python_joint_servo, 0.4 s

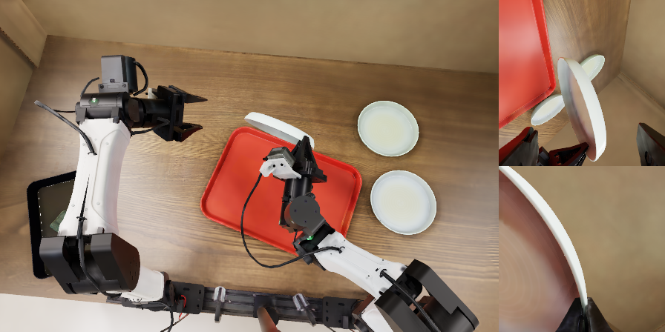R joints 47 92 35 62 52 -50, 362 -53 250, 100 -9 5, -9 -68 73, 3. L joints 8 99 91 -59 48 -68, 400 186 267, 38 -69 -61, 77 -12 62, 60. Camera 74 51 924, 31 2 -95, 9 -100 1
right.servo_j([0.824, 1.607, 0.602, 1.074, 0.911, -0.876])
right.gripper.move(0.003)
left.servo_j([0.147, 1.724, 1.586, -1.030, 0.829, -1.187])
left.gripper.move(0.060)

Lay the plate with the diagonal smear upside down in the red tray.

right.servo_j([0.824, 1.607, 0.602, 1.072, 0.911, -0.876])
right.gripper.move(0.000)
left.servo_j([-0.010, 1.761, 1.634, -0.974, 0.925, -1.430])
left.gripper.move(0.055)
